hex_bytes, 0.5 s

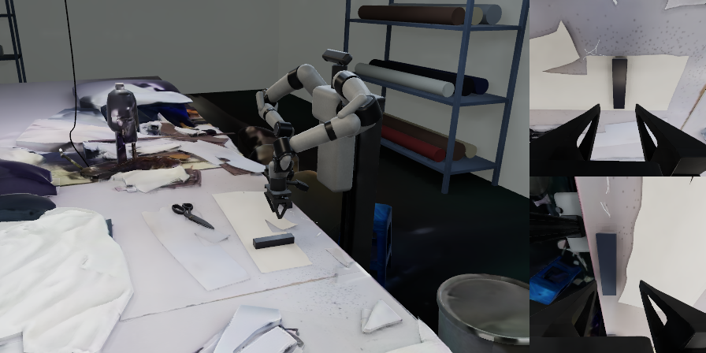R 60 744 1918, 0 100 0, -94 0 -33, 66. L 43 697 1546, -1 100 0, 32 1 -95, 55. Camera 822, 0 34 94, 100 0 0

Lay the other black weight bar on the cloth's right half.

8027498627F780781D40B800800800800800800612
